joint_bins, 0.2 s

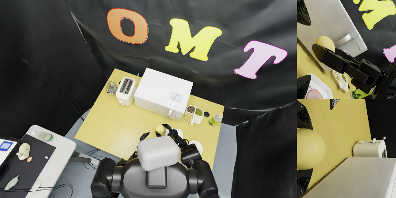R joints 29 -20 10 -132 5 30 33, 338 -60 141, 58 64 -50, 74 -67 0, 70. L joints 37 10 -16 -103 -39 -30 -2, 275 -23 148, 77 -64 -7, -58 -64 -50, 92. Camera 56 43 1343, 41 -1 -91, 2 -100 2

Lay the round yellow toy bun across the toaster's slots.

128 128 128 128 128 128 128 80 114 127 116 133 129 141 131 255
